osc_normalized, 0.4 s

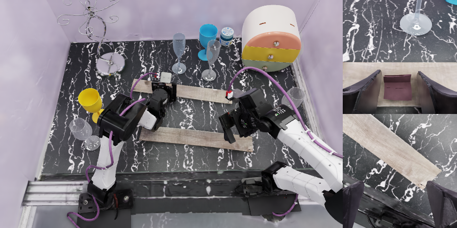R 183 -194 128, 41 27 -87, 42 -90 -8, 90. L 476 43 27, 95 -24 -18, -25 -97 0, 53. Camera -174 47 962, 47 -1 -88, -8 -100 -3

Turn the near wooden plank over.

[0.055, 0.152, -0.024, 0.037, -0.077, 0.336, -1.00, -0.011, 0.010, 0.233, -0.007, 0.010, -0.002, -0.17]
